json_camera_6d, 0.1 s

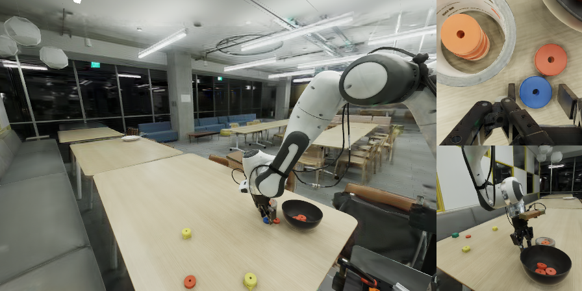R 227 340 817, 29 89 34, 39 22 -89, 49. Camera 547, -1 -97 -24
{"arm": {"position": [0.227, 0.340, 0.817], "rotation": [0.873, -0.393, 0.290, 0.394, 0.217, -0.893], "gripper": 0.049}}

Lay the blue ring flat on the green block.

{"arm": {"position": [0.227, 0.340, 0.817], "rotation": [0.874, -0.391, 0.289, 0.392, 0.216, -0.894], "gripper": 0.008}}
